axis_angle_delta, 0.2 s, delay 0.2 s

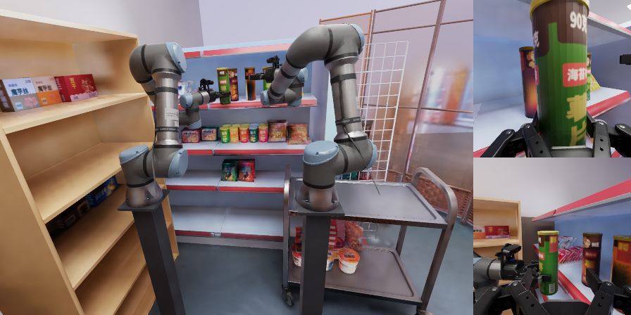R 587 -65 163, 42 91 0, 91 -42 0, 88. L 641 89 73, 84 -55 0, -55 -84 0, 68. Camera -821 -194 237, 92 15 -37, 14 -99 -7

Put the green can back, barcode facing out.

right position: 0.0 0.0 -0.1; rotation: -0.27 0.93 0.24 0.2
left position: -0.9 -8.1 -0.2; rotation: 0.00 0.00 -1.00 25.4; gripper: 4.3
